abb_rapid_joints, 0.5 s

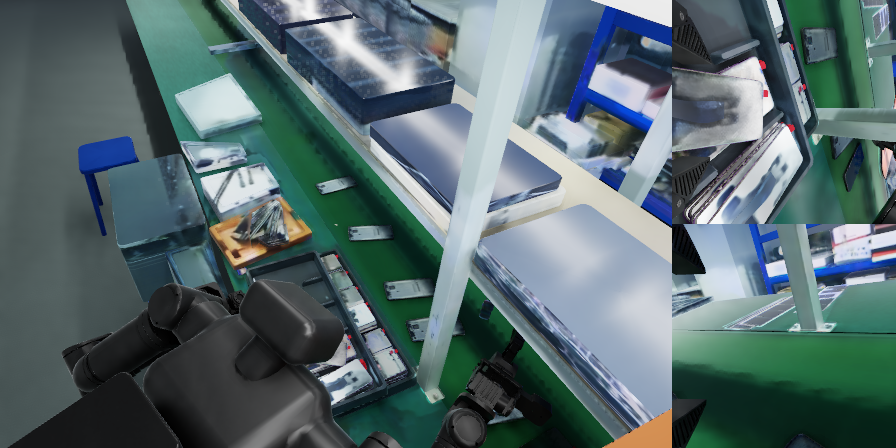R joints -6 -9 2 -111 -110 -4 -46, 605 -192 130, 88 24 -40, -44 13 -89, 108. L joints 49 26 23 -145 8 29 -51, 269 181 64, 49 -65 -57, -79 -61 1, 85. Camera -186 -376 1145, 53 54 -66, 71 -70 0
T_ROB_R: MoveAbsJ [-6.3,-8.5,1.6,-111.0,-110.0,-4.5,-45.8], vmax, fine, tool0;
T_ROB_R: g_MoveTo 107.8;
T_ROB_L: MoveAbsJ [48.8,25.7,23.3,-145.0,8.2,28.8,-51.3], vmax, fine, tool0;
T_ROB_L: g_MoveTo 84.9;

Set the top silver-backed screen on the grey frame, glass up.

T_ROB_L: MoveAbsJ [48.6,25.8,23.5,-144.9,8.3,28.1,-51.5], vmax, fine, tool0;
T_ROB_L: g_MoveTo 62.5;
